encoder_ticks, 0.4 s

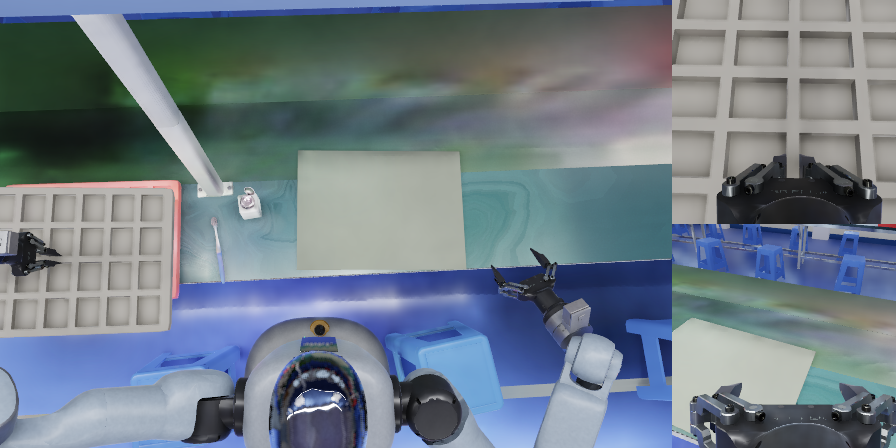R joints -128 52 109 121 50 -33 -51, 301 -463 269, 77 29 -56, 36 -93 2, 103. L joints 61 41 4 -78 -54 -33 75, 301 594 279, 2 -22 -98, -100 -3 -1, 14. Camera 145 1 1429, 20 -4 -98, -1 -100 4
593,2637,3291,3429,2621,1670,1467,103,2746,2509,2098,1158,1439,1675,2900,14

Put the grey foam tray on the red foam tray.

593,2637,3291,3429,2621,1670,1467,103,2795,2480,2078,1278,1422,1620,2957,0
